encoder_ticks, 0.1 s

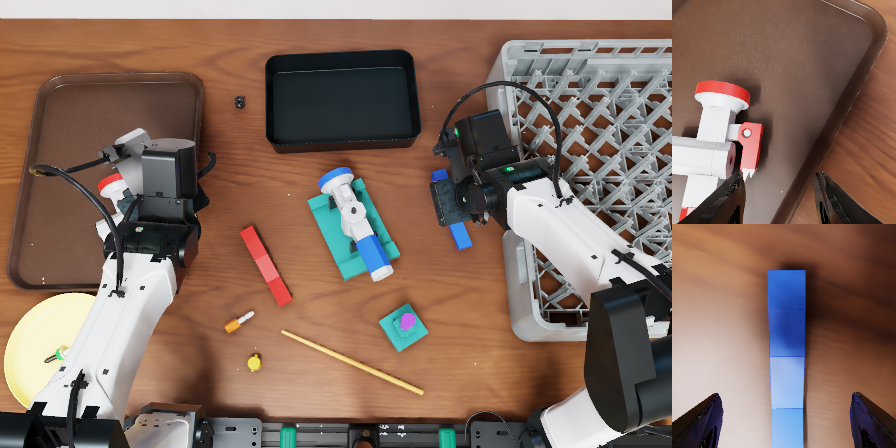R joints 17 101 63 -33 1 1, 368 -147 69, 33 8 -94, 27 -96 1, 59. L joints -4 77 46 -20 -25 -28, 353 303 152, 61 39 -69, 55 -83 1, 32. Camera 29 38 898, 34 1 -94, 1 -100 0
2246,3196,2766,1677,2062,2056,59,2003,2927,2574,1825,1768,1725,32

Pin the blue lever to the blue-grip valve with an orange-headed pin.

2246,3220,2766,1684,2061,2050,60,2086,2939,2581,1862,1844,1820,32
